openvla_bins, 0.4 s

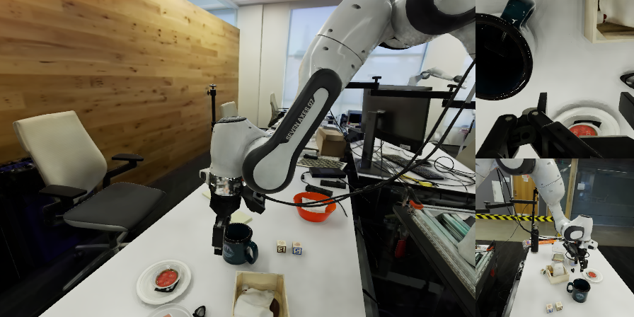R -45 234 636, -9 94 33, -13 32 -94, 76. Camera 564, 1 -94 -33

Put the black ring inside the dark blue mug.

107 161 95 127 51 113 219
